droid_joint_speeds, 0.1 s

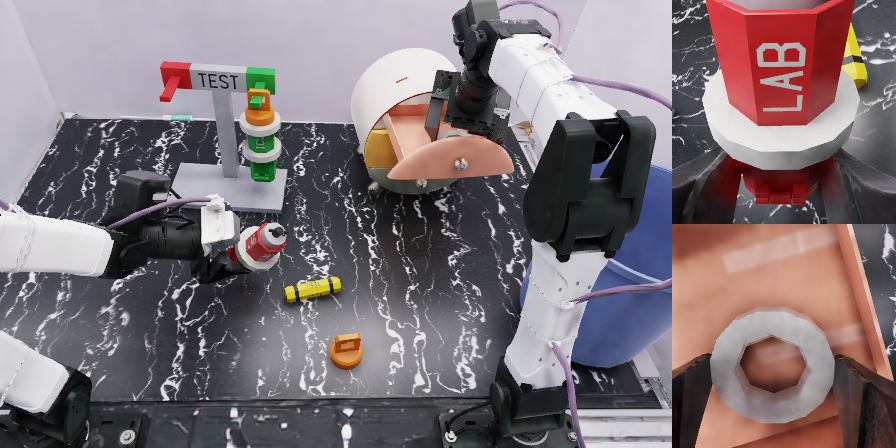R joints 7 108 107 -59 11 19, 442 -271 202, 52 -13 -84, -25 -97 0, 72. L joints -20 79 27 17 50 50, 266 91 86, 23 -91 -35, -93 -10 -35, 46. Camera -254 -10 708, 69 -6 -72, -2 -100 6

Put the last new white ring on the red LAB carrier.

[-0.01, 0.29, 1.09, -0.74, -0.01, -0.01, 0.65, 0.00, 0.00, 0.00, 0.00, 0.00, 0.00, 1.00]
